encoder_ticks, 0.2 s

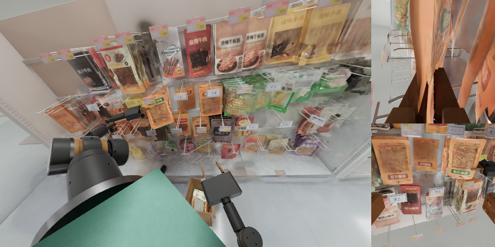R joints 111 -126 43 59 76 -9 -92, 378 270 800, 45 89 5, -89 45 -1, 72. L joints -61 -35 52 -56 13 -80 101, 391 835 920, 90 -44 2, 44 88 -18, 3. Base. Head 49 43. Camera 126 40 1356, 45 64 -62, 73 -66 -16
3307,616,2542,2719,2914,1943,996,72,1353,1655,2643,1413,2194,1133,3194,3,0,0,2048,2602,2538

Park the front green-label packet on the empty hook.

3307,616,2542,2720,2914,1943,996,72,1361,1610,2608,1336,2215,1229,3222,0,0,0,2048,2602,2538
